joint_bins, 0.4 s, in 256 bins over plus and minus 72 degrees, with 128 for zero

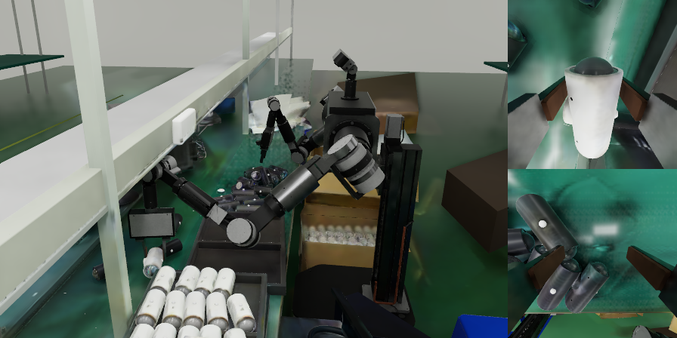R joints 133 -64 -87 -114 36 143 16, 398 -479 90, 20 1 -98, -4 -100 -2, 74. L joints -140 -69 118 -76 -38 114 55, 626 548 82, 0 0 -100, -98 -22 0, 52. Camera 125 1768 854, 13 -93 -34, -99 -14 0

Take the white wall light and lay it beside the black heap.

131 125 126 126 129 129 127 255 131 125 126 120 130 133 113 121
